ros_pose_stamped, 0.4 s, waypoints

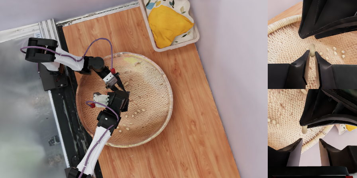R 315 37 209, 24 49 -84, 31 78 54, 36. L 310 58 173, 48 -88 -2, -88 -48 2, 12. Camera 282 -125 1493, 6 14 -99, 96 -28 2
right_pose: {position: {x: 0.3150, y: 0.0367, z: 0.2089}, orientation: {x: 0.188, y: 0.940, z: 0.275, w: 0.070}}
right_gripper: {position: 0.0358}
left_pose: {position: {x: 0.3099, y: 0.0578, z: 0.1733}, orientation: {x: 0.618, y: -0.360, z: 0.598, w: 0.363}}
left_gripper: {position: 0.0117}

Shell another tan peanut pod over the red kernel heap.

right_pose: {position: {x: 0.3137, y: 0.0377, z: 0.1845}, orientation: {x: 0.195, y: 0.943, z: 0.261, w: 0.065}}
right_gripper: {position: 0.0357}
left_pose: {position: {x: 0.3098, y: 0.0578, z: 0.1729}, orientation: {x: 0.618, y: -0.360, z: 0.597, w: 0.363}}
left_gripper: {position: 0.0072}
